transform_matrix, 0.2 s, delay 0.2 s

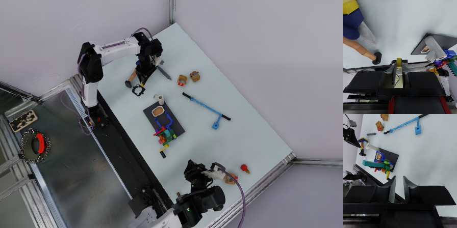R 280 -243 191, 59 57 -58, 35 -82 -46, 22. L 332 267 102, -15 -21 -97, 21 -96 17, 14. Camera 217 -169 955, 15 21 -97, 81 -59 0
right matrix: 0.732 0.345 0.588 0.280 -0.070 -0.819 0.569 -0.243 0.678 -0.458 -0.575 0.191; gripper: 0.022
left matrix: 0.966 0.209 -0.151 0.332 0.177 -0.963 -0.205 0.267 -0.189 0.172 -0.967 0.102; gripper: 0.014

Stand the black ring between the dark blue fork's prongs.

right gripper: 0.023
left matrix: 0.947 -0.320 0.036 0.300 -0.266 -0.841 -0.472 0.216 0.181 0.437 -0.881 0.173; gripper: 0.000
